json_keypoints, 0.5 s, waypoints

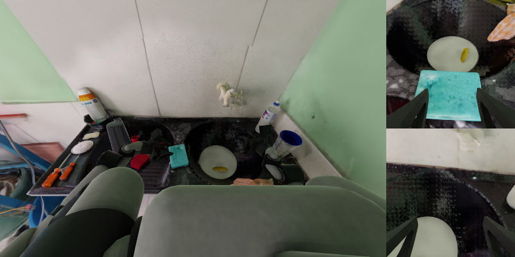R 461 -237 126, 92 18 -34, 19 -98 0, 78. L 401 167 102, 27 -84 -47, -95 -31 0, 56. Base. Camera 63 59 609, 69 -1 -73, 0 -100 1
{"right": {"points": [349.9, -258.9, 167.1, 451.3, -189.1, 126.6, 470.1, -284.9, 126.2]}, "left": {"points": [367.9, 268.3, 158.3, 364.7, 155.7, 102.4, 436.8, 179.0, 102.6]}, "base": [0.0, 0.0, 0.000]}

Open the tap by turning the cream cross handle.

{"right": {"points": [349.8, -258.9, 166.8, 451.1, -188.9, 126.4, 470.0, -284.9, 125.8]}, "left": {"points": [368.1, 268.3, 158.3, 364.9, 155.6, 102.5, 436.8, 178.7, 102.8]}, "base": [8.4, -0.1, 0.000]}
